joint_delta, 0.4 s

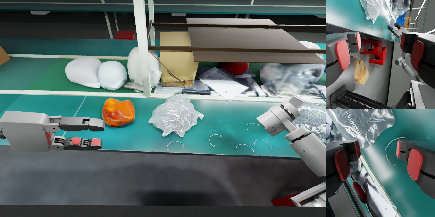R joints 132 -78 57 71 -14 -88 -16, 715 -657 57, 49 -53 -69, -41 56 -72, 104. L joints -94 -48 82 -96 -111 86 -16, 494 261 208, 19 -93 -33, 1 -33 94, 106. Torso joints 540. Base. Head 0 46. Camera 137 1 741, 69 0 -72, 1 -100 0

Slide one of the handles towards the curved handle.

R492499500512492490510502
